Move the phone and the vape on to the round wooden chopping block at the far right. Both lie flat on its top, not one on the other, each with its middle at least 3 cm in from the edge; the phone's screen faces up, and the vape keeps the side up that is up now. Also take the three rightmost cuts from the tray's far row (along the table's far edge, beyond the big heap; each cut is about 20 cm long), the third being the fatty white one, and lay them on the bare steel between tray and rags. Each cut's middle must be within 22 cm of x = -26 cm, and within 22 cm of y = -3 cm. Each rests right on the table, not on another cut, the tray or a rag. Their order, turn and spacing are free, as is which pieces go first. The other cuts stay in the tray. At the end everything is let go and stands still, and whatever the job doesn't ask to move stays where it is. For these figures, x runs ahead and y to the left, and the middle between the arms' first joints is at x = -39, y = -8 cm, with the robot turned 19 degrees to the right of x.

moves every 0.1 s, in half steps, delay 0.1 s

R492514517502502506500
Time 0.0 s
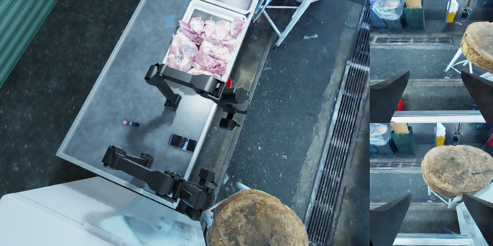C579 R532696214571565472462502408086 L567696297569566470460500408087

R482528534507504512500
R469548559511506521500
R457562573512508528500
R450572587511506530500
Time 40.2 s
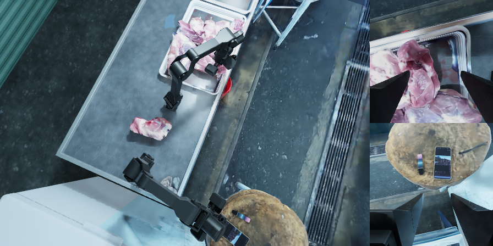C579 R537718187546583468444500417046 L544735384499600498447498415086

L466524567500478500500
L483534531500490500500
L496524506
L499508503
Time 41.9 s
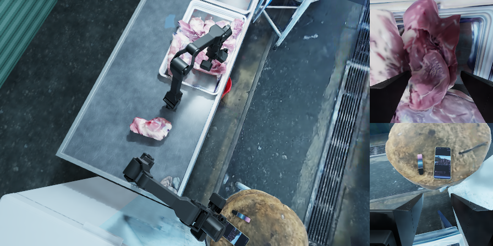C579 R537718187546583468444500417046 L539748392498600498456498410086

L500514500
L500514500
L500512500
L500510500
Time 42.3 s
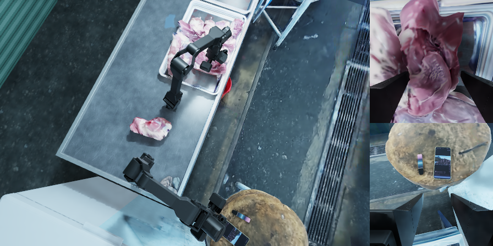C579 R537718187546583468444500417046 L540751392498600498456498410086

L500510500
L500510500
L500508500
L500510500
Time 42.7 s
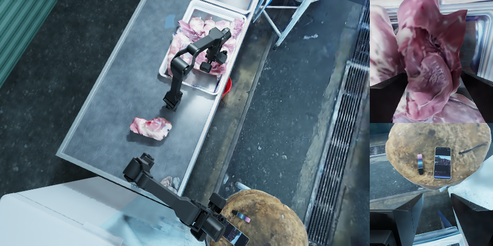C579 R537718187546583468444500417046 L539752392498600498456498410086

L500510500
L500510500
L500508500
L500510500
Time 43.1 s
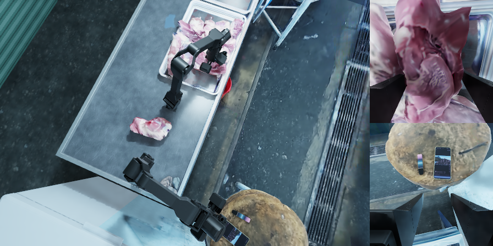C579 R537718187546583468444500417046 L539754392498600498456498410086

L500512500
L500508500
hold
hold
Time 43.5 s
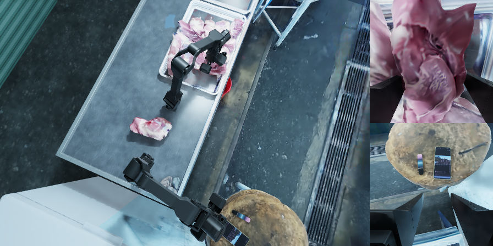C579 R537718187546583468444500417046 L539755392498600498456497410086

hold
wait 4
L501500502500500500460
L502500506500500500460
L503500507500498500460
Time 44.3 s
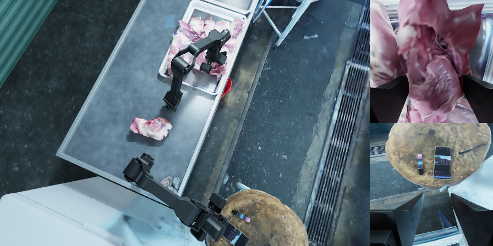C579 R537718187546583468444500417046 L540755394500600500457500410059

L501502502498500501460
L500502500498500501460
L500500500498500501460
L498484496498500501460
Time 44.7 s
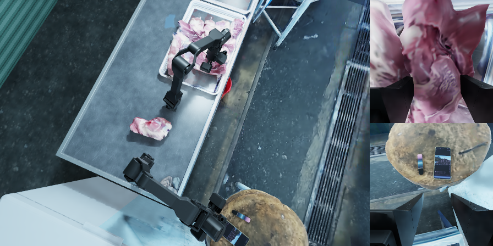C579 R537718187546583468444500417046 L541755394499600499457499410056

L496468495
L498450496
L501438497
L502432495
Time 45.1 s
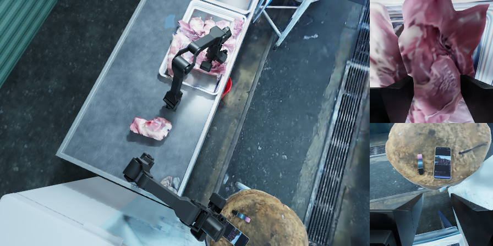C579 R537718187546583468444500417046 L540749393497600496457496410055

L502432490
L502434488
L503440488
L504462494
